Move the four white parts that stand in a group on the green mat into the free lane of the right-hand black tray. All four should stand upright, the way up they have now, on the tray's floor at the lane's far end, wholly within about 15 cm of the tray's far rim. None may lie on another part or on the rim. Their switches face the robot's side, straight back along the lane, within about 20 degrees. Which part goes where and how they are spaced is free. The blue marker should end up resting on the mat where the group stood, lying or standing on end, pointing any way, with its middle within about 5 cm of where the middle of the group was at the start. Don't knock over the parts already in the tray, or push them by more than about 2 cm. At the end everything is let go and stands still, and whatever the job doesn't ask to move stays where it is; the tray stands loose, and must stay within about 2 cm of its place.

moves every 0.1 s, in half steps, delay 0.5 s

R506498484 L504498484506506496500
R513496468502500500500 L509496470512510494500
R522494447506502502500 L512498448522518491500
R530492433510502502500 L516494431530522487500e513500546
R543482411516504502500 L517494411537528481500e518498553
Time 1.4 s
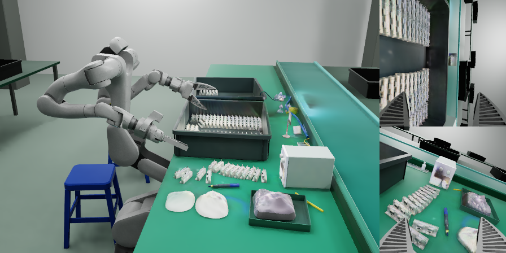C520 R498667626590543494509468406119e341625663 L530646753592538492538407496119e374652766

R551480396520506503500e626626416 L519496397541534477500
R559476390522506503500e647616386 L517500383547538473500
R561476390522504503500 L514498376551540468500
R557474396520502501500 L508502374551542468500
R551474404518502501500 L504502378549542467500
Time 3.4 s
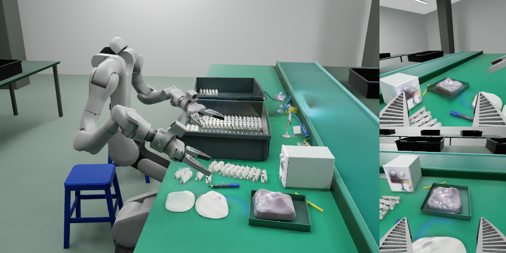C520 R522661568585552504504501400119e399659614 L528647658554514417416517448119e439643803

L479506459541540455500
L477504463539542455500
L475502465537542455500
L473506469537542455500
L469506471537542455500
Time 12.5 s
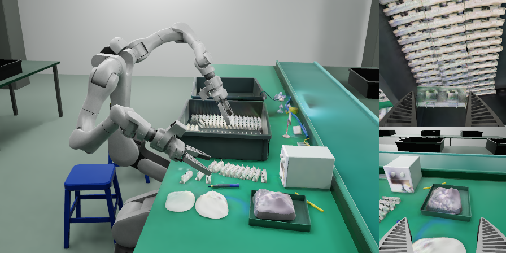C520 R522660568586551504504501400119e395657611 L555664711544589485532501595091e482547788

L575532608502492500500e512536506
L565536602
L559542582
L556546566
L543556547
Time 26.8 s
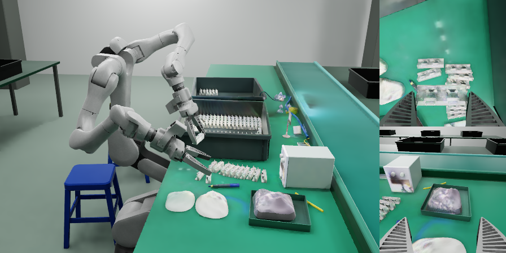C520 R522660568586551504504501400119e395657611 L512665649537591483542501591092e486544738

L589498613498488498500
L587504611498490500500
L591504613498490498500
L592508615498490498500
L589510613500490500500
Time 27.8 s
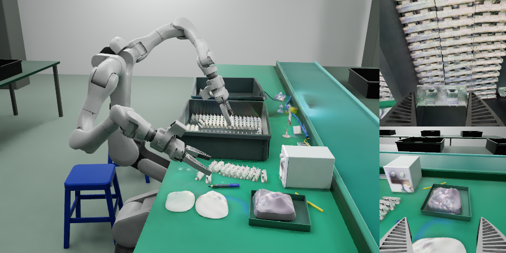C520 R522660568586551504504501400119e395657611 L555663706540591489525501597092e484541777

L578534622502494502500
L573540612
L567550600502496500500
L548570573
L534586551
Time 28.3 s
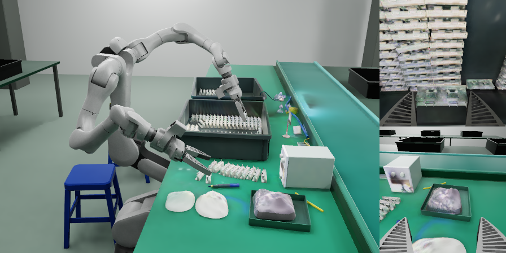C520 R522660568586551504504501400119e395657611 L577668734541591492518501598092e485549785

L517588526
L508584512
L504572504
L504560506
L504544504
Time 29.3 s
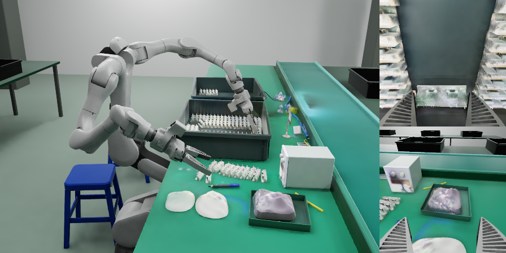C520 R522660568586551504504501400119e395657611 L596696759541591493514501599092e495569777

L502502506
L502502504
L502502504
L502502506
hold
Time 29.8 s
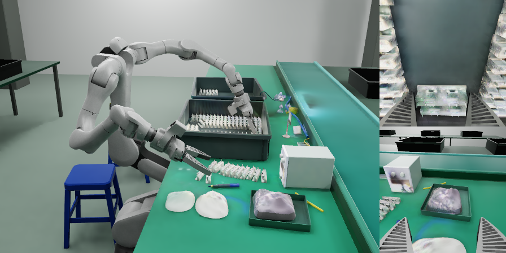C520 R522660568586551504504501400119e395657611 L596699759541591493514501599092e495571776

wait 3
L500500500500500500514
L500500500500500500510
L500500500500500500506
hold
hold
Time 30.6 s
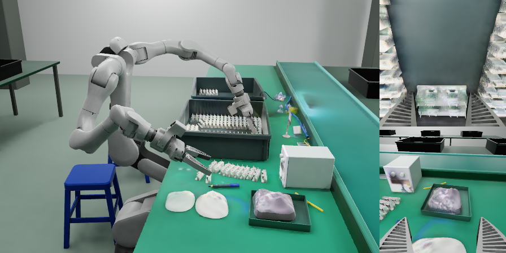C520 R522660568586551504504501400119e395657611 L596700759541591494514500599092e496571776

hold
L496482500
L494466500
L492440500498500500519
L486424498498500502519
L473408477498500500511
L461402453
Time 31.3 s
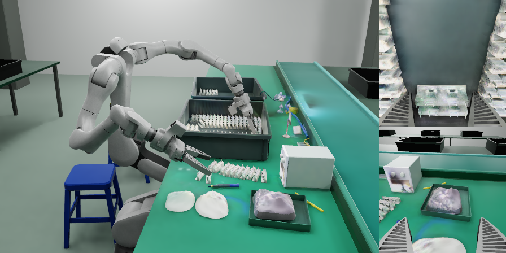C520 R522660568586551504504501400119e395657611 L596699759541591494515500599101e495570777

L445416416
L435436392498502500500
L428454380498506500500
L428460378
L426464376498504500500e496484496
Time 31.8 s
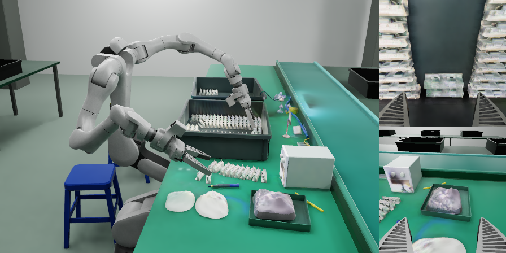C520 R522660568586551504504501400119e395657611 L591684757541591494515500599119e491561781

L424466374498506500500e502488486
L416482380
L416482378500506502500
L416480376500508500500
L416482376500506500500
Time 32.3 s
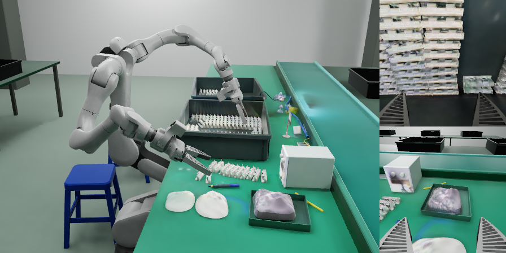C520 R522660568586551504504501400119e395657611 L575670731541591493517500599119e486550784

L416488378500506502500
L414494377502506502500
L410500381502506502500
L408502379500506502500
L408506383500506502500
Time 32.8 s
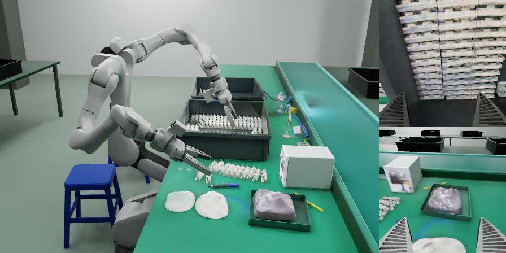C520 R522660568586551504504501400119e395657611 L556665701541591490521501598119e487547775

L408512383502506502500e481484385
L415528389e472490377
L425536392502506498500
L433556410
L438570426
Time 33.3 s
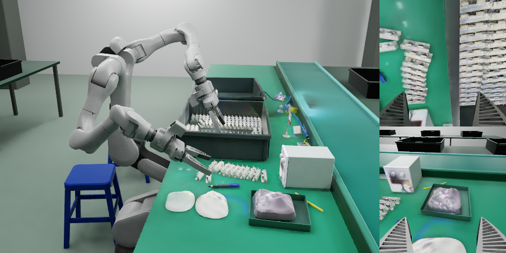C520 R522660568586551504504501400119e395657611 L536662670540591488525501597119e489545755

L452574447500502502500e480534427
L463574461e480534439
L473560473
L477556479
L486544484
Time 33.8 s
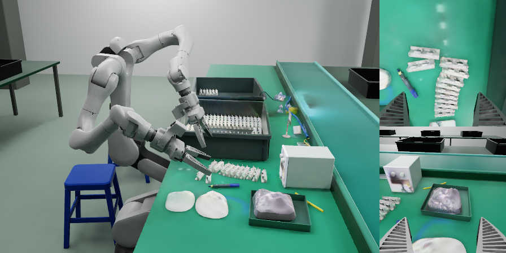C520 R522660568586551504504501400119e395657611 L519671645540591487528501596119e485548729

L488534488
L492518494
L496506498
hold
hold
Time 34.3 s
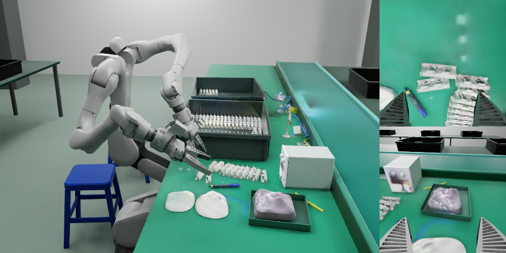C520 R522660568586551504504501400119e395657611 L512687637540591487529501596119e482557716

L504514498500504500500
L508528496
L504540498502506502500
L502548496502508502500
L498546498e516548504
L494542498e518550507
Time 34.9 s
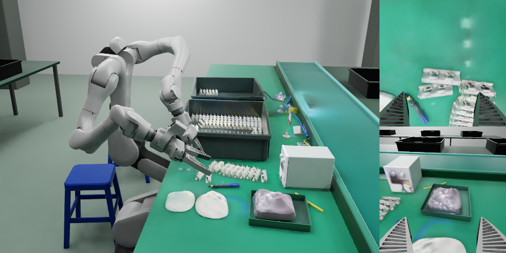C520 R522660568586551504504501400119e395657611 L512691635540591487529501596119e482560714

L490538504
L494530504
L498520502500500500495
L498512500500500500495e508522508
L498506500500500500492e510518510
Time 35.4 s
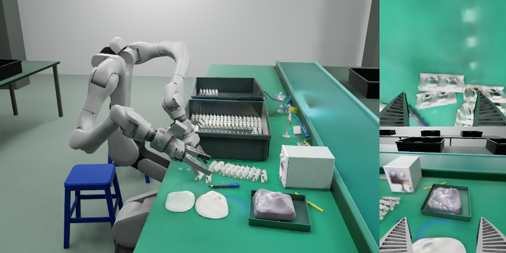C520 R522660568586551504504501400119e395657611 L514700634540591486534500594119e483567713

L496504504500498502492
L498500502500500502492
L498498500500500500492
L498500500500500500492
L498500500500500500492
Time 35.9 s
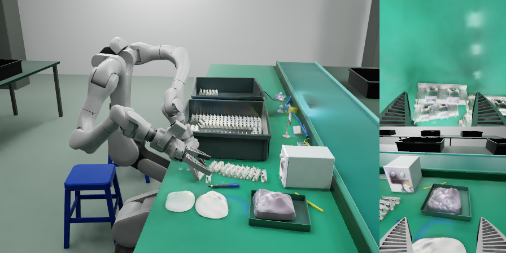C520 R522660568586551504504501400119e395657611 L513706634539591486534500594113e485574713

L498500500500500500492
L498500500500500500492
L500500500500500500492
L500500500500500500495
L500500500500500500495
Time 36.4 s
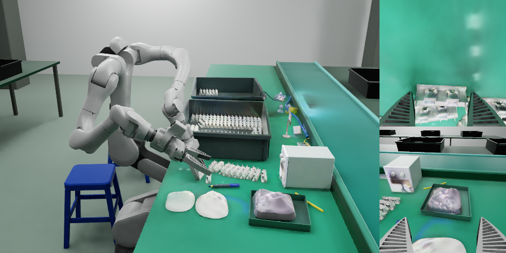C520 R522660568586551504504501400119e395657611 L513706635539591486533500594096e485575714

L500492500500500500506
L500486500
L502474502
L502468502
L502468504
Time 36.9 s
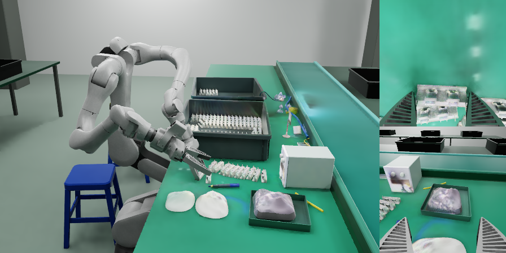C520 R522660568586551504504501400119e395657611 L513706635539591486533500594092e485574714

L500472506
L500484506
L500496504
L498502504
L498502504
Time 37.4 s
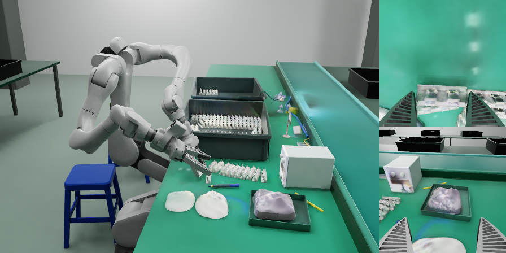C520 R522660568586551504504501400119e395657611 L513701634539591485534501594092e486572715

L498502504
L498502504
hold
hold
hold
L502484504
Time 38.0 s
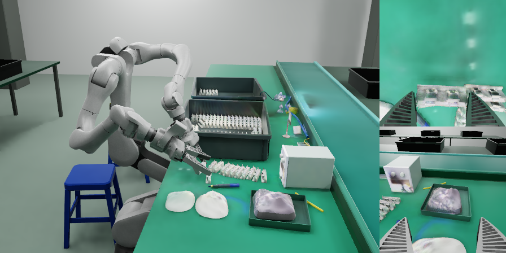C520 R522660568586551504504501400119e395657611 L513698634539591485534501594092e486570716

L504466506
L506442508
L510428514
L519408525500496500500
L527396537
L544396561500496498500e488404560
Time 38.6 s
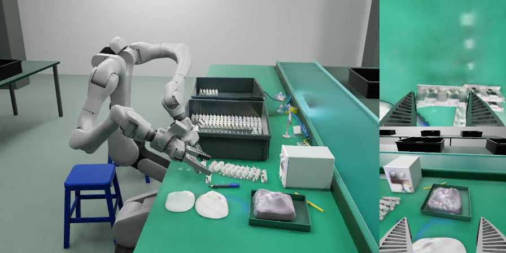C520 R522660568586551504504501400119e395657611 L513696635539591486533501594092e486568717

L554398580500494498500e482398573
L571414596498492496500
L575440608498492498500
L576470620500492498500e495458592
L578484618500492498500e493468586
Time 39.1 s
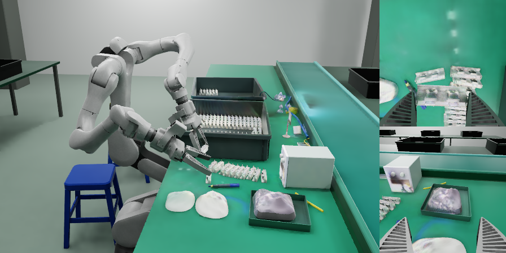C520 R522660568586551504504501400119e395657611 L516676642538592487531501595092e487555727

L580488618498492498500
L580494618498492498500
L576500618498492498500
L574502618498492498500
L572506620500492500500
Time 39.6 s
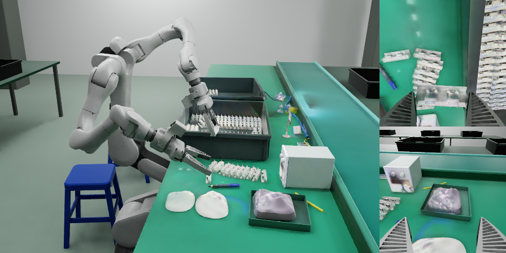C520 R522660568586551504504501400119e395657611 L532662668539592490525500597092e485539748

L576508618500492500500
L576512620498492498500
L574516620498492498500
L574518622500492498500
L572522622500492498500
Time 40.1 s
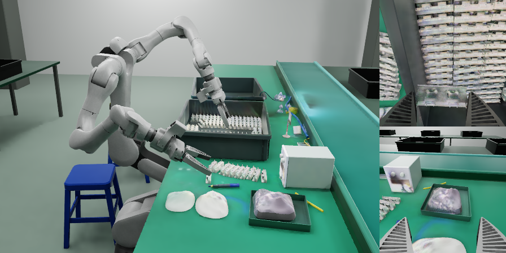C520 R522660568586551504504501400119e395657611 L551663699540591492518500598092e484539769

L570528622500494500500e503540540
L568530622500494500500e507544532
L559544614
L553552604
L540568575
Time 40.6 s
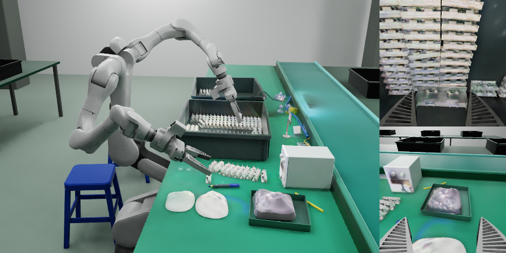C520 R522660568586551504504501400119e395657611 L569667729541591495512501599092e483543782

L528584551
L515588524
L508582510
L504570502
L504560502
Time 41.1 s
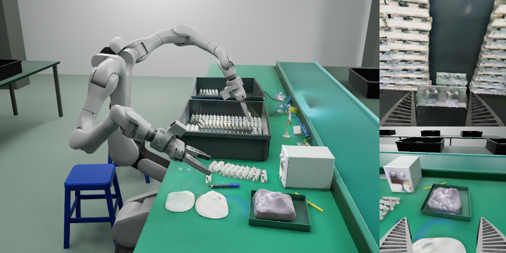C520 R522660568586551504504501400119e395657611 L585676755542591495508501600092e485553787

L504542502
L502532502
L502520502
L502514500
L502506500
